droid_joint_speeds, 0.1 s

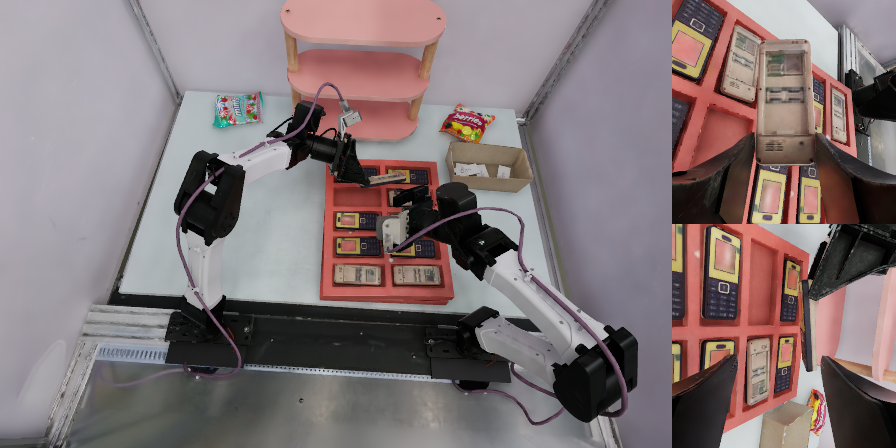R joints 32 54 39 -17 -19 -74, 257 -115 194, 50 70 -50, 63 10 77, 69. L joints -26 118 85 -4 63 -9, 362 -39 160, -6 -96 -27, -74 -14 66, 48. Camera -199 10 946, 47 1 -88, 6 -100 2

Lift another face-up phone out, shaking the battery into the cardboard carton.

[0.28, 0.55, 0.38, -0.29, 0.06, 0.53, 0.21, 0.06, -0.07, -0.11, -0.23, -0.18, 0.97, 0.93]
